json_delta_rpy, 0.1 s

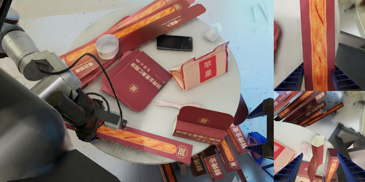R 386 -411 142, -5 25 -97, -92 -39 -5, 85. L 169 -38 48, 12 -27 -96, -95 -32 -3, 57. Camera 70 -250 765, 35 25 -90, 57 -82 0

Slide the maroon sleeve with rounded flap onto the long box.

{"right": {"grip": 0.82}, "left": {"position": {"x": 1.5, "y": -0.1, "z": 1.6}, "rotation": {"roll": -0.1, "pitch": -0.2, "yaw": -0.1}, "grip": 0.48}}
